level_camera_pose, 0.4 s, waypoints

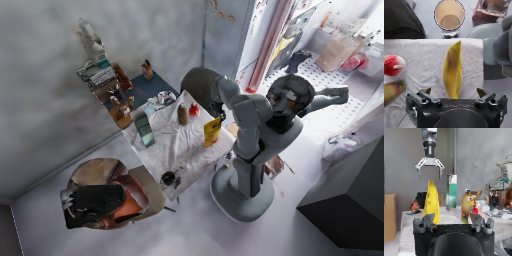R 433 1002 860, -96 0 -28, -28 0 96, 79. L 159 916 670, -1 100 1, 60 2 -80, 100. Camera 1201, 0 84 54, 100 0 0
R608750465404500472472500596079 L540729418499600501560502420100

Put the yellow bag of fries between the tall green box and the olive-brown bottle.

R608750465404500472472500596080 L540737417500600501560501420101
